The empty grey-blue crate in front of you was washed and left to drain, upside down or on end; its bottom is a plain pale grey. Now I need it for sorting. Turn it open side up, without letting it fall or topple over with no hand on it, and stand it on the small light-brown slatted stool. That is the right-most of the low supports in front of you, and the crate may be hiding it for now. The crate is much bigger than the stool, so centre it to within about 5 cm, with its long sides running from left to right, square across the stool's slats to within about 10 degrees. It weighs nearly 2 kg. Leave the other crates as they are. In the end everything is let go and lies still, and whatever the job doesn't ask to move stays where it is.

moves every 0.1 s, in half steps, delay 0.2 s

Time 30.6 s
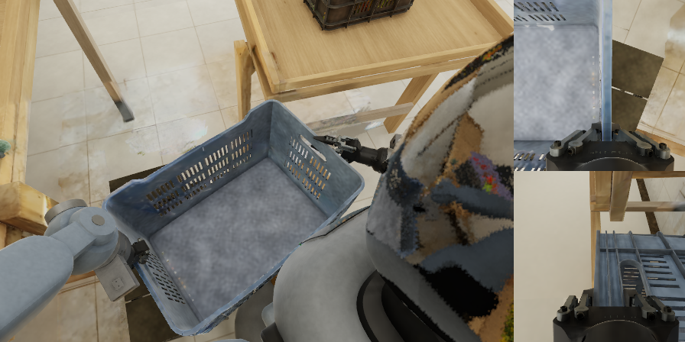C564 R546681363406501535499600496041e655598329 L433685284494600505418498443010e423542221

R613480542505518507490 L589512613498520496491e507518632
R612480546504516508490 L591508610500518497491e516524623
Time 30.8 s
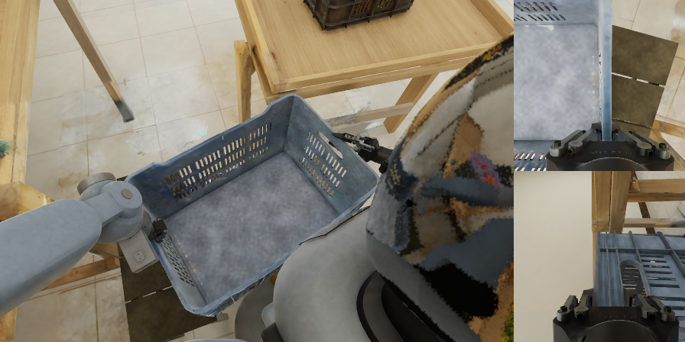C564 R556681366409501540499600496041e656596328 L439686293494600506415498448010e422543231

R603484544502514507490 L590508598498514496491
R594486543502512507490 L585508592498514496491
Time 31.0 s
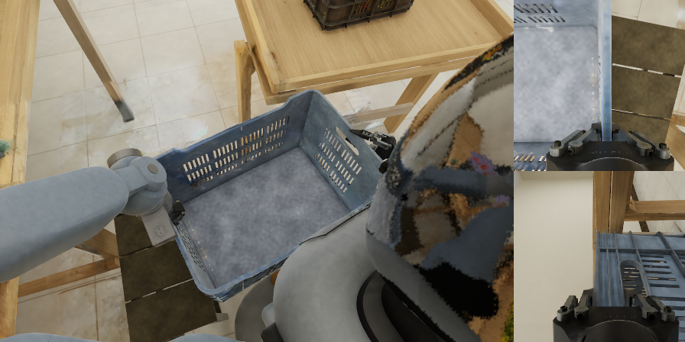C564 R572681370412501547499600496041e658593326 L450687306496600505411498455010e424545248

R580488538505510507490 L577510580497512497491
R571490537505510507490 L569510571497510497491
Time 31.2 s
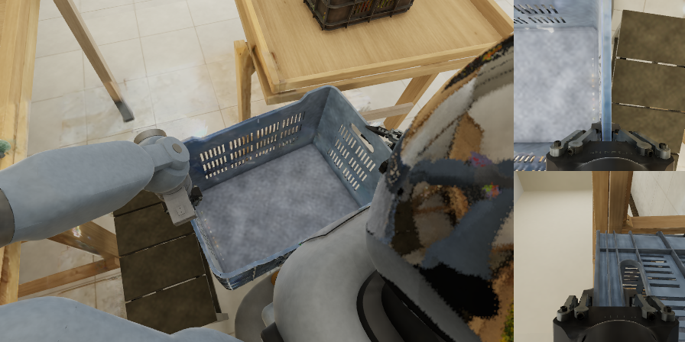C564 R581682373413501550499600496041e658592325 L456688313496600504410499457010e427546257

R553496530505508507490 L557514556497508497491e518532561
R543500527504506508490 L549518547497506497491e509538549
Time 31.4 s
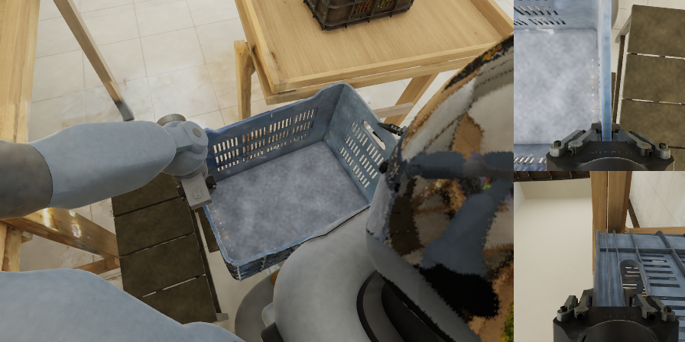C564 R590683376415501553499600496041e658592325 L464689320497600503408498461010e431548266

R524502522505504507490 L536522532
R511502519505504507490 L525522523
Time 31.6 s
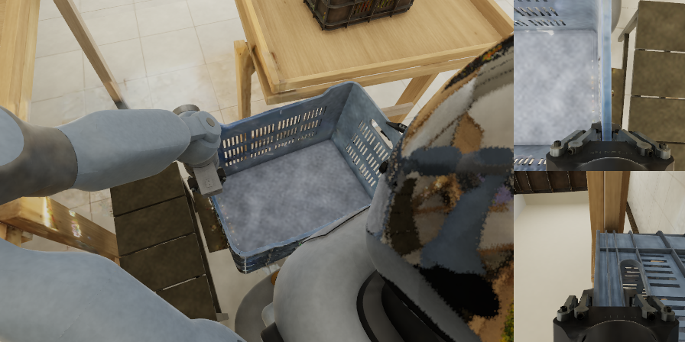C564 R596685378417502555499600495041e657594326 L469691325497600502407498463010e433550272

R499492514505502509490 L514512514
R494482511505502509490 L511502509e493514502
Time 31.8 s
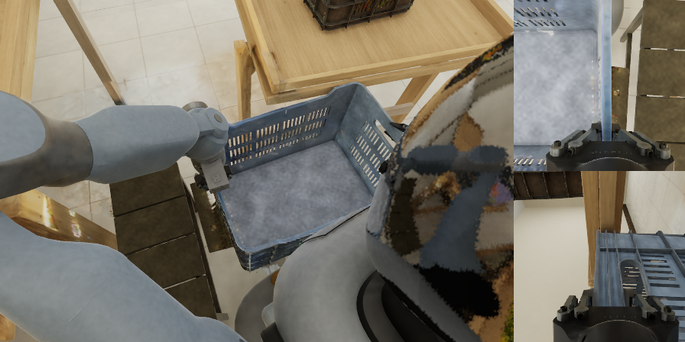C564 R599687379417502556500600495041e657596326 L471693327497600501407498464010e434553276

R491478511505502509490 L508498506e491510498
R488478511504502508490 L506500505
